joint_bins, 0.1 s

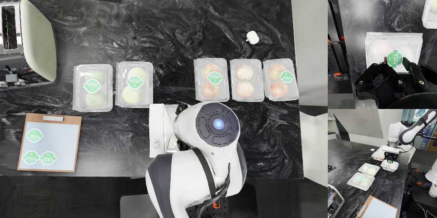R joints 9 -2 -1 -142 -1 140 100, 467 58 97, 0 0 -100, 100 -5 0, 48. Camera 461 173 700, 12 -11 -99, -6 -99 11

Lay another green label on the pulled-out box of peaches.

128 129 128 127 128 129 128 25
